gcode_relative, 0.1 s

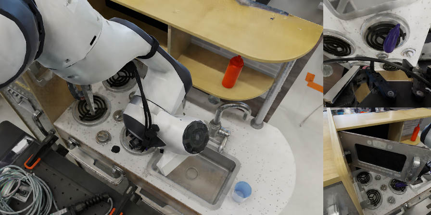R 543 -4 94, 18 59 -78, -97 24 -4, 62. Camera 215 -306 897, 44 30 -84, 56 -83 0

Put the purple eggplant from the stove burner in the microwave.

G91 G1 X0.0 Y-0.4 Z-0.4 A0.1 B-0.1 C-0.1 S61.3
